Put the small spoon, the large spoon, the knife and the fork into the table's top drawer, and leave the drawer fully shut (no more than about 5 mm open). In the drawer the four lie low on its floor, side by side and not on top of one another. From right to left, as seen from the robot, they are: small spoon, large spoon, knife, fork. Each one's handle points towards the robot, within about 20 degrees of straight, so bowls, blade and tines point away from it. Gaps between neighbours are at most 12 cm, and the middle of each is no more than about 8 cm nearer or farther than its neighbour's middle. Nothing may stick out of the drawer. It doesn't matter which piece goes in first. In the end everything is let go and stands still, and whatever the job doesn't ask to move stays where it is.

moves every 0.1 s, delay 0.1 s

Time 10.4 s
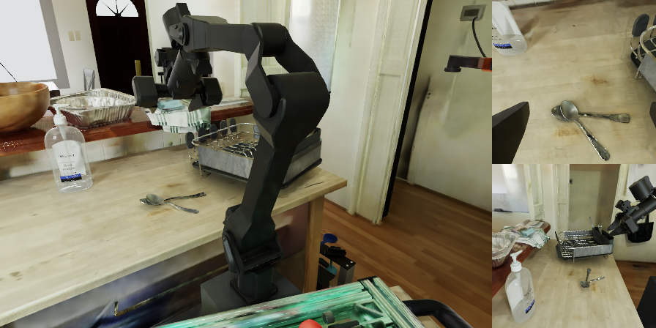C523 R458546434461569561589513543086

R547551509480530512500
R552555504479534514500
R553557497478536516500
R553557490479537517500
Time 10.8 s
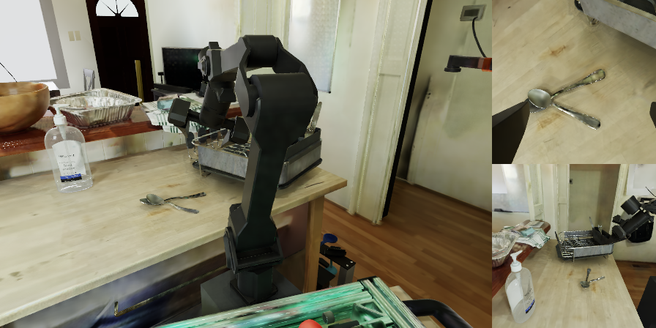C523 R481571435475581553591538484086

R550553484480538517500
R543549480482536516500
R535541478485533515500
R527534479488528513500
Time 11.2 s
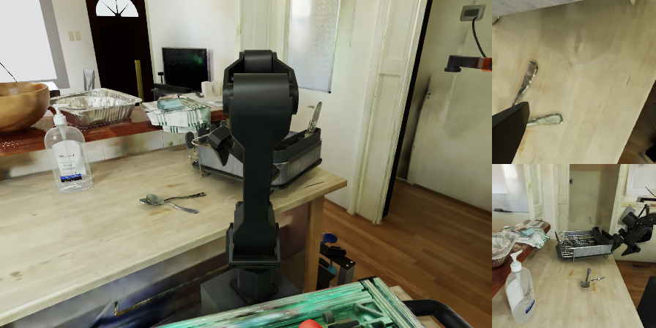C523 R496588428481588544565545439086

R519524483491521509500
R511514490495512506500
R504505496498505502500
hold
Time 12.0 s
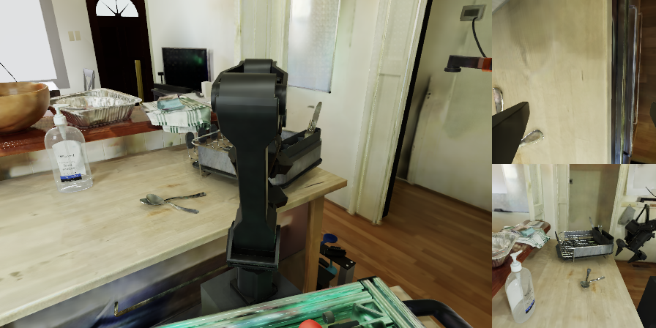C523 R501594423481590540547544423086

R502501501500504502500
R504504502500508503500
R506507501499513505500
R508509501498517507500
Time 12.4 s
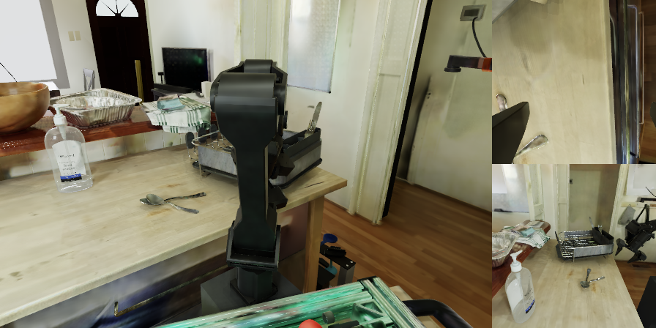C523 R503596424482589542534546418086

R509509501498520508500
R510511501498523509500
R511512501498525510500
R512512501498527511500
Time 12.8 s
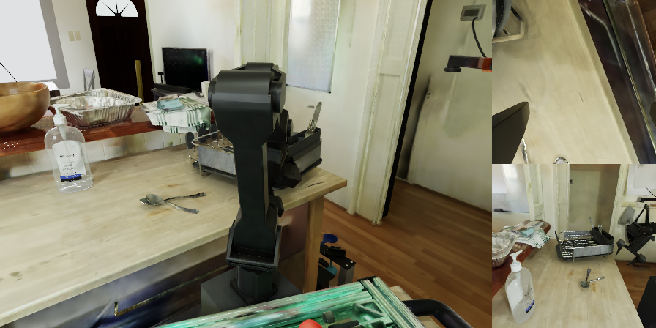C523 R506599424485588545505546411086

R513512500498528512500
R513513499499528513500
R513513499499528513500
R512512498499528513500
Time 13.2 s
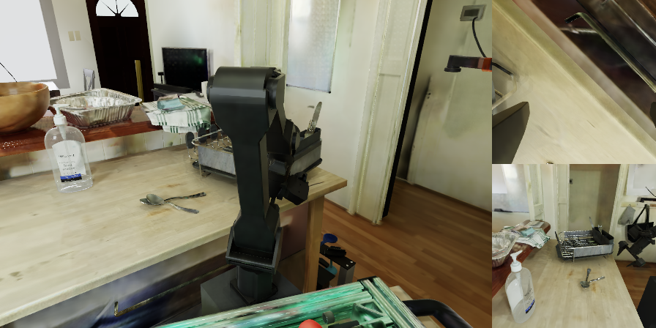C523 R512604425489587548463542417086

R513511498500527512500
R512511497500526512500
R510510496500523511500
R509508496500521510500
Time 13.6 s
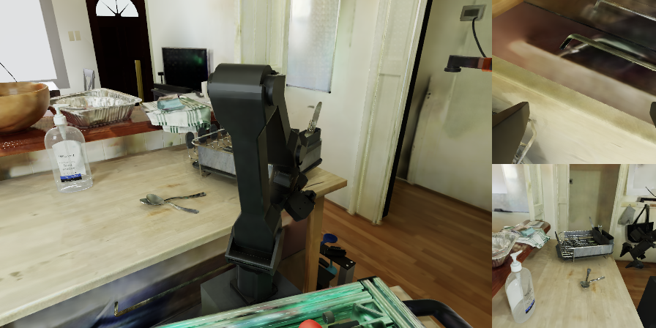C523 R517608424493585552430533436086

R508507496500518509500
R506506497500515508500
R504505498500511506500
R502503498500506503500
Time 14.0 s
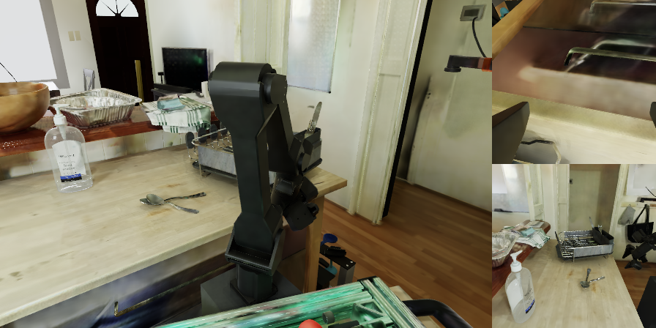C523 R519610423496585553415525454086

hold
hold
hold
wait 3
R498506502501500501460
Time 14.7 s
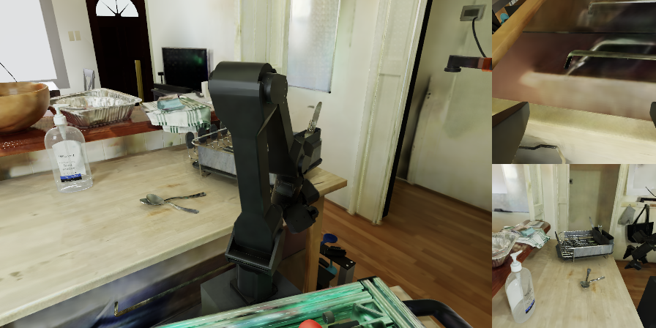C523 R519611423496585553414524455079

R496511505502501502460
R496513507503501502460
R496512507503501502460
R496512506503500502472
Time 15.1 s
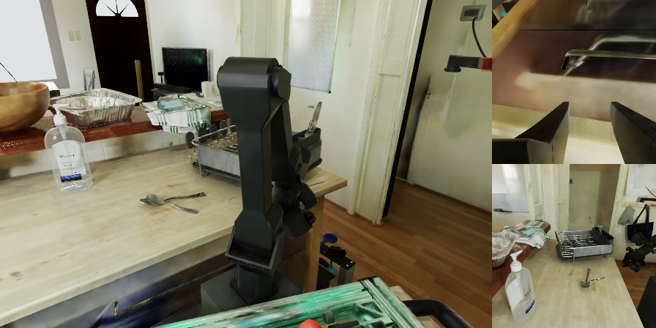C523 R518615425495583556413524456016

R496513506503500502485
R497511504
R497510505502500501500
R495511505502500502500
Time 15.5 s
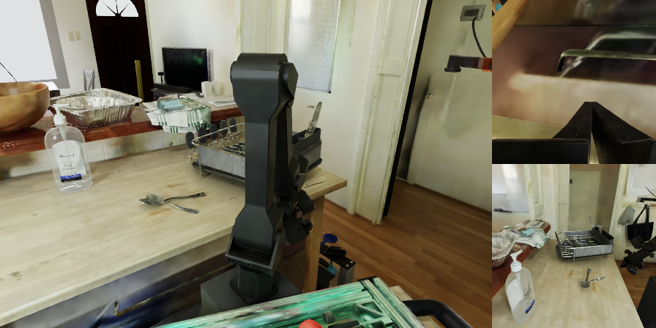C523 R517620426493581558413523457000

R496512507503501502500
R496513506503501502500
R496513506
R495513506502500501500
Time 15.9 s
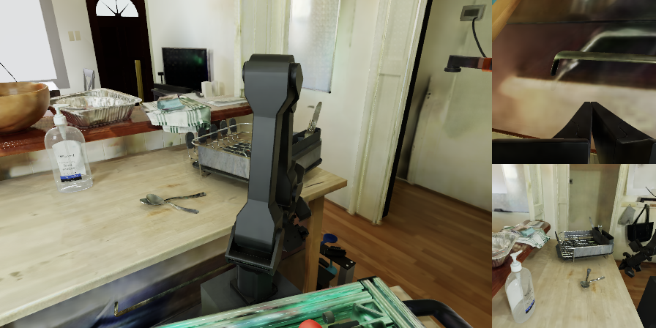C523 R514625429491579561412523458000

R496510506
R496510506502500502500
R496511506
R496511508503500501500
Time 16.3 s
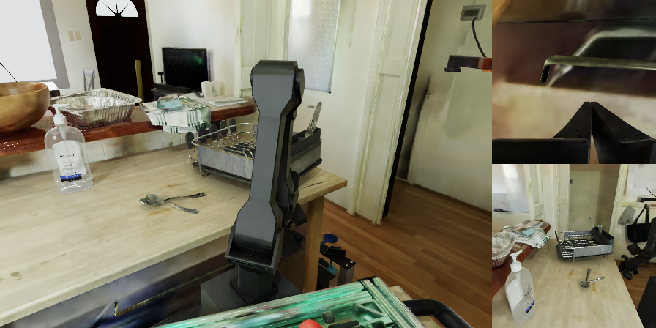C523 R513630431490577563412522459000

R495512508503500501500
R496512507502500502500
R496512507502501501500
R497510506
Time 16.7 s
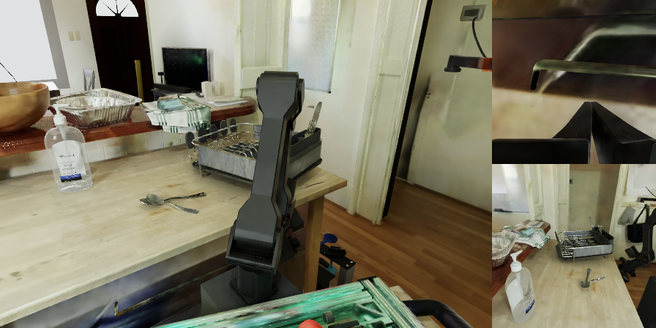C523 R511634434489575565411522460000

R496509508502500501500
R496511507
R495511508502500501500
R496511508
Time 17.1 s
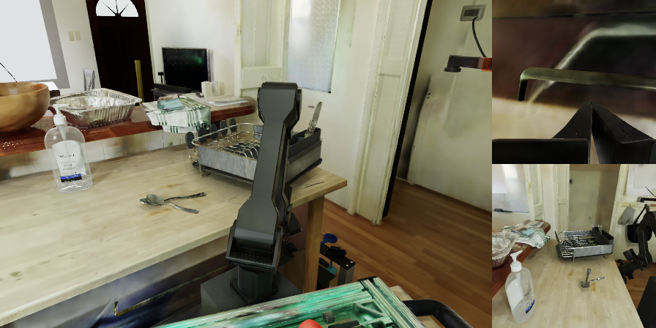C523 R509639436488574566411521460000

R496512509502500501500
R495513508
R496509506502500501500
R501505498498499500500
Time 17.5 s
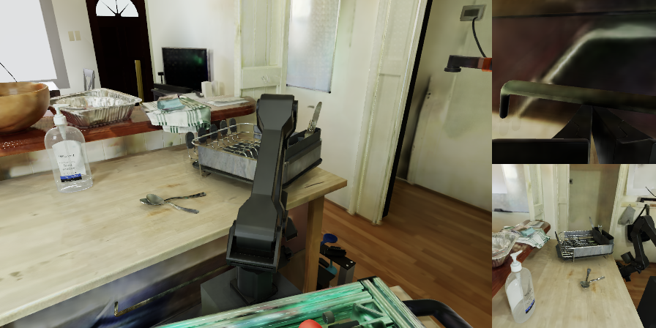C523 R507643439487573568411521461000

R507502491495499499500
R509501489493498498500
R509503486492498498500
R507503488494499498500
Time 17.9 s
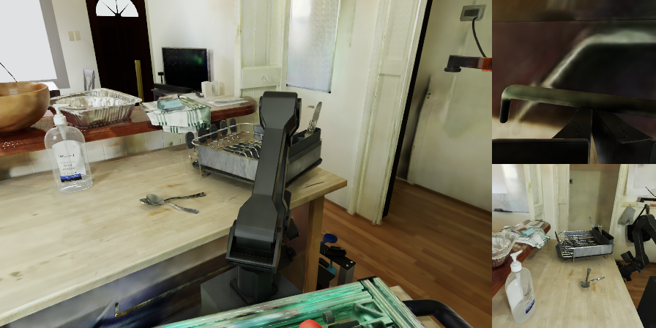C523 R510643435487578562412519456000

R507503488494499498500
R509503487493499498500
R510503487493499498500
R509503485493499499500
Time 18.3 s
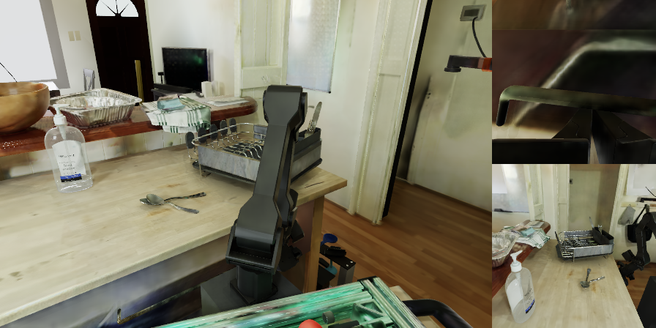C523 R513644431487582555413518453000

R509503485493499499500
R506502490495500499500
R506502491495500499500
R507502489495499499500
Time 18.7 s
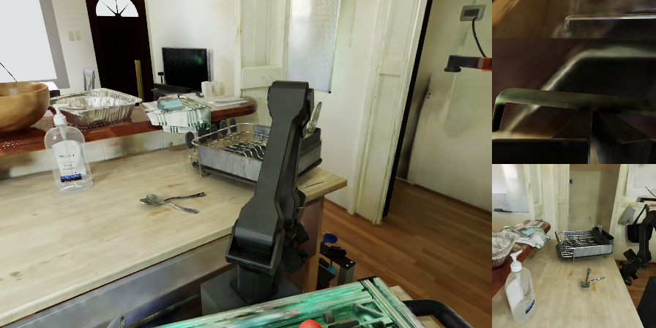C523 R516644427488586549414516452000

R509502486495499499500
R510502486495499499500
R510502486494499499500
R510501486494500499500
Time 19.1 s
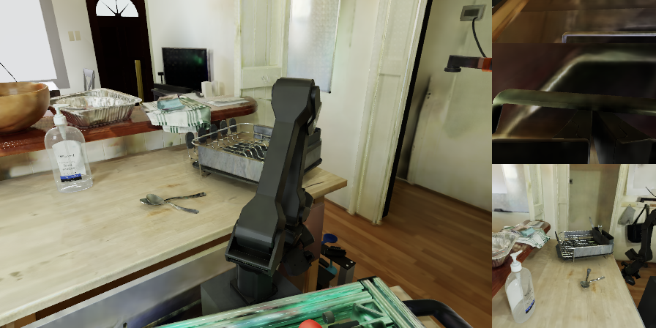C523 R520645421488590543415513449000

R505501491496500499500
R505501492497499499500
R507501489497499499500
R509501487496499500500
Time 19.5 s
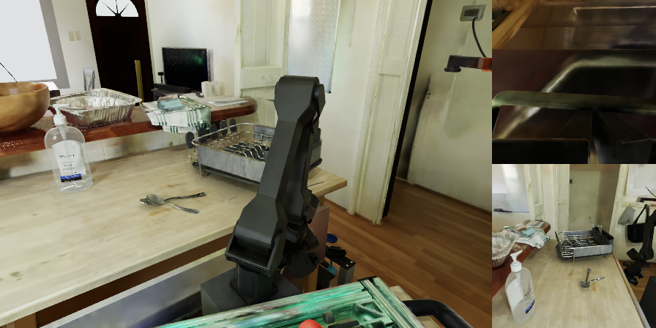C523 R522645417488591539416511447000

R509501487496500500500
R510502487495500499500
R509501487496499499500
R507501491497499499500
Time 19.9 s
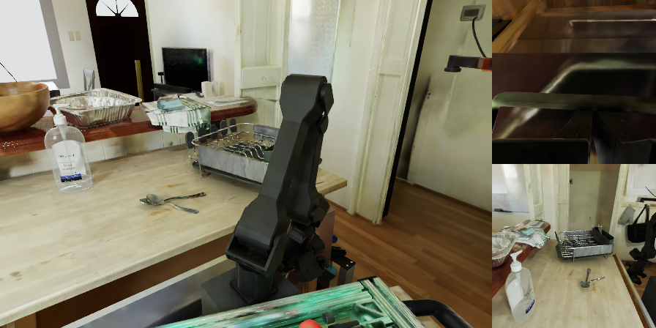C523 R525645413488593534416509446000

R507501490497500499500
R508501489496500500500
R509500487496499500500
R510500488497499499500
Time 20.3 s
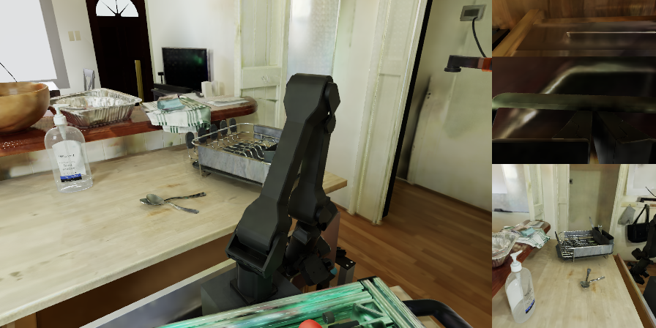C523 R528645408488595529417506445000

R509501487496500500500
R509501487496500500500
R508501492
R503500497
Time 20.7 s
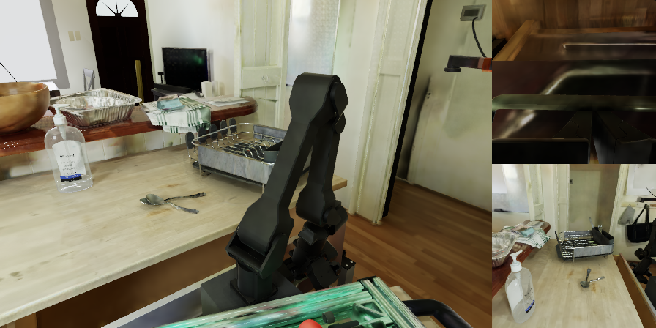C523 R530645405486595528417504444000

R502501498
R501480499
R501459499
R499447499
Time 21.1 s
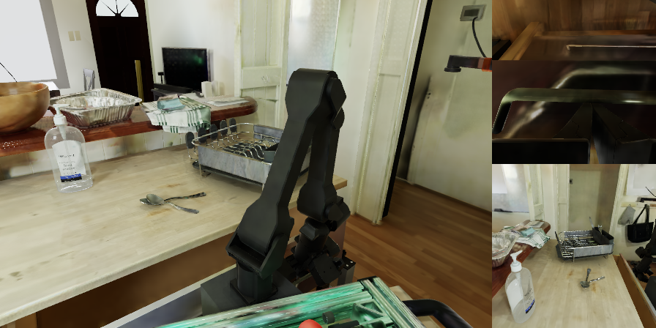C523 R531638404489596525417505445000

R499445498
R501447499
R500450500
R487460507495499497536
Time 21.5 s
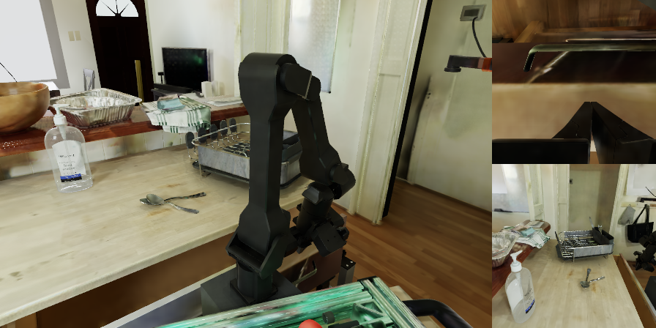C523 R531617404488596525417504445000

R474469513490498494536
R468474515487499492528
R468474514487499492507
R469473514488499491500
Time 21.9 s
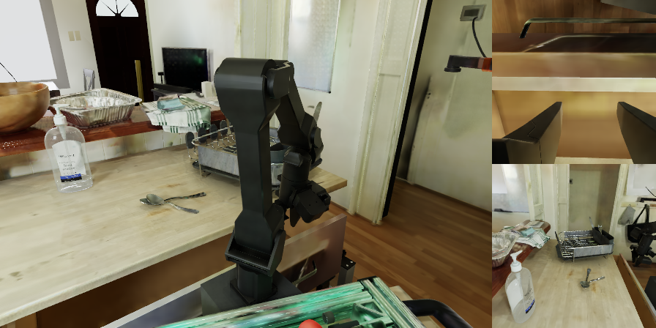C523 R518604409499600507419503441037

R469473514488499492500
R469473514487499492500
R469474514486499492500
R482484509492500495500
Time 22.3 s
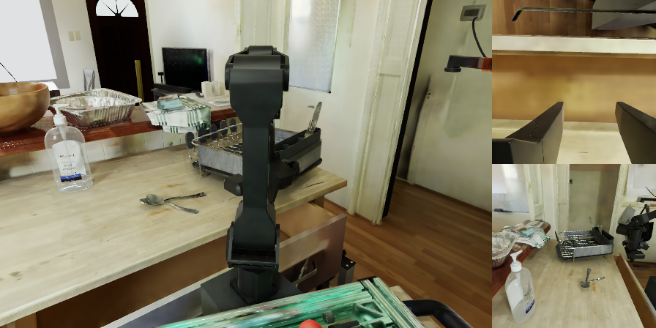C523 R506594414510599489420501439037

R494495503
hold
hold
hold
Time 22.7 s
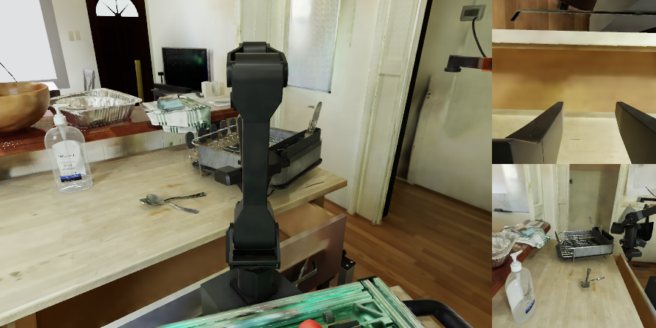C523 R505593415510599488420501440037

hold
R495500506501497500500
R479503522502492501500
R456505542504485503500
R433511552505480505500
R413516551505477507500
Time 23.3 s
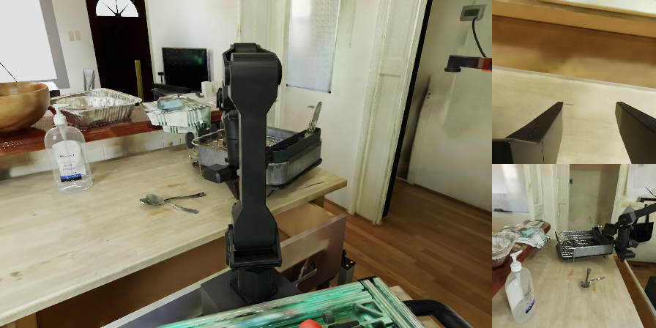C523 R490596428509599494433502426037

R402522540504476507500
R403524526503478506500
R418522513502482505500
R447514506502489504500
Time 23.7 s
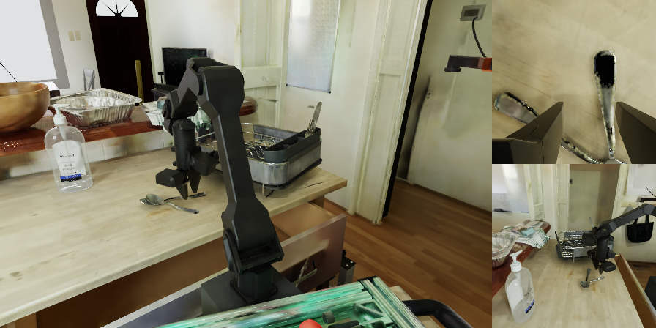C523 R452605439501600499459500409037

R479506502501496502500
R496501501
hold
hold
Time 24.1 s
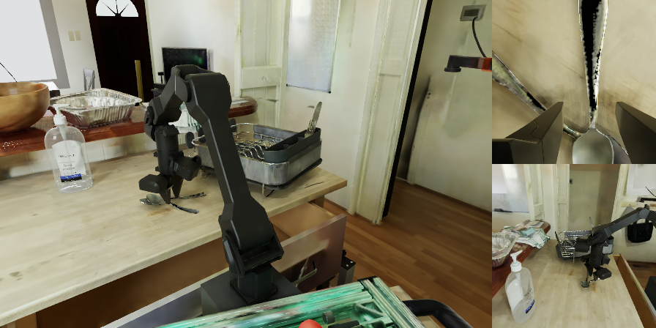C523 R447607440500600500462500408037

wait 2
R500502500
R500503500
R500504499500499500500
R501505499
R500505498
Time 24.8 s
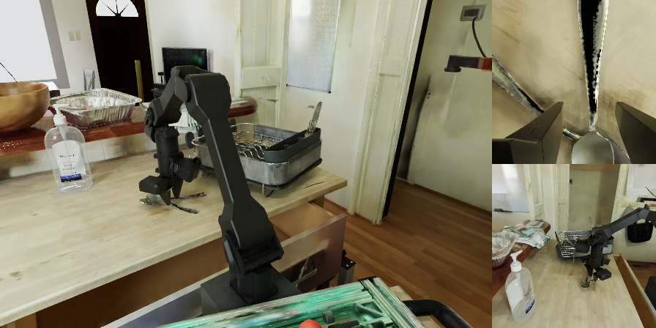C523 R447609440500600500462500407037

R500505498
R500505499500499499500
R500504499
R500504499
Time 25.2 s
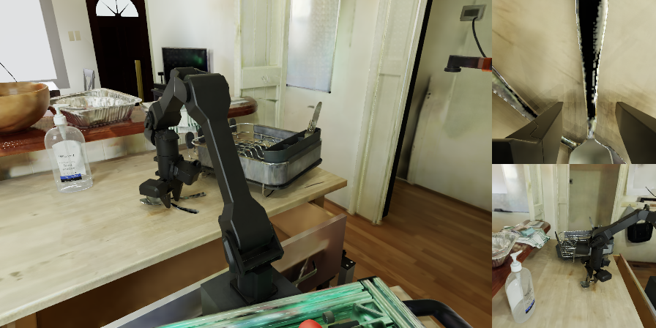C523 R447611439500600500463500407037

R500504499
R500504499
R500504500
R500504500
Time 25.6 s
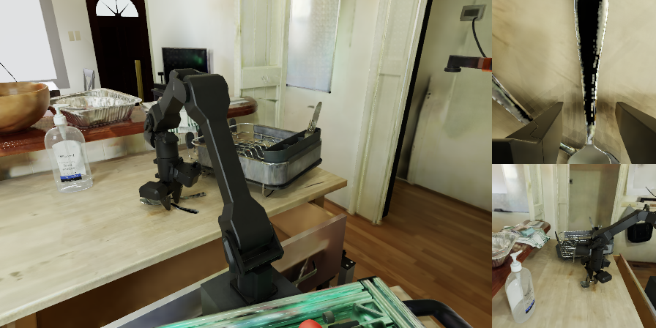C523 R447612439500600500463500407037

R501505500
R500500500
R500500500
R499500500
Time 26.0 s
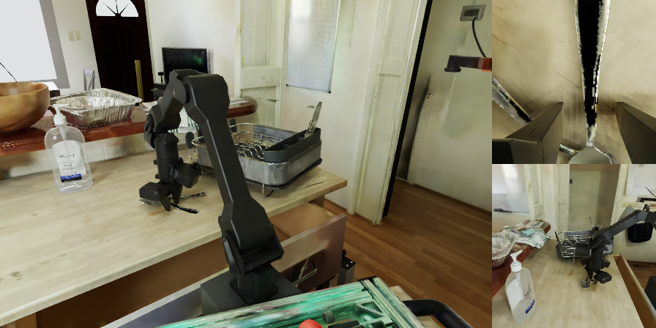C523 R447612439500600500463500407037

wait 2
R500500499
R500499498500499501500
R501500499500500501464
R499499500500500501464
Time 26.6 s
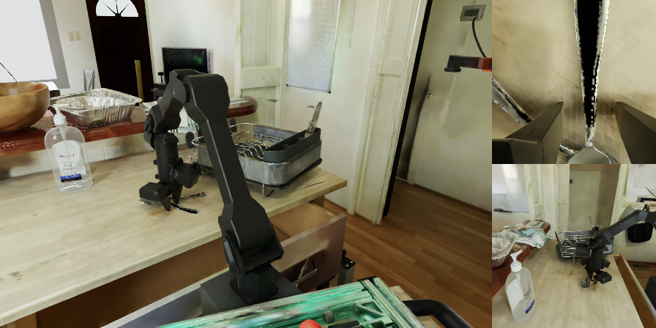C523 R447612438500600500464500407014

R500500500500500500480
R500500500500500500494
R500500500500500500494
R500500500500500500494
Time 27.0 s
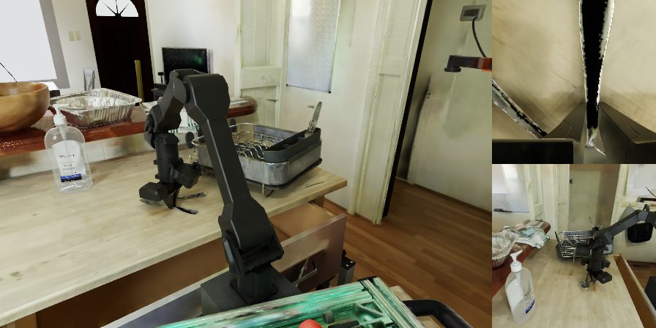C523 R447612439499600500464500407007

R500486499
R500471500
R498474498502500500494
R497488495502499500494
R497497496
